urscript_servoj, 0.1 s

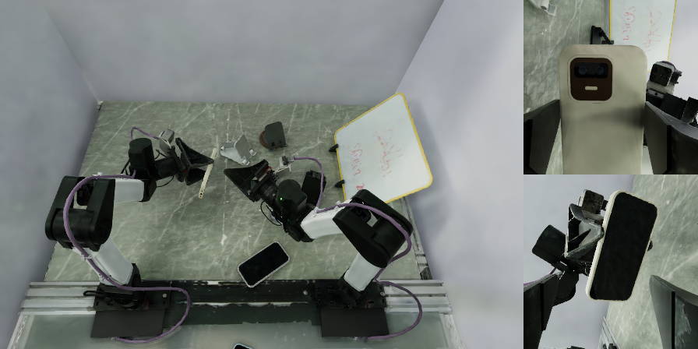R joints 45 96 29 66 2 72, 297 28 171, 74 67 -2, 19 -24 -95, 87. L joints -6 99 39 37 53 -64, 354 115 135, 48 -85 -21, -1 -25 97, 76. Camera -172 -12 954, 52 -4 -85, -1 -100 4
servoj([0.7782, 1.6751, 0.5084, 1.1507, 0.0348, 1.2533]) # right
rq_move(2) # right
servoj([-0.1076, 1.7272, 0.6840, 0.6487, 0.9258, -1.1113]) # left
rq_move(31) # left

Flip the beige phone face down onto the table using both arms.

servoj([0.6688, 1.5062, 0.4058, 0.8616, -0.1836, 0.8664]) # right
rq_move(0) # right
servoj([-0.0949, 1.5441, 0.6915, 0.2307, 0.7394, -0.7553]) # left
rq_move(80) # left
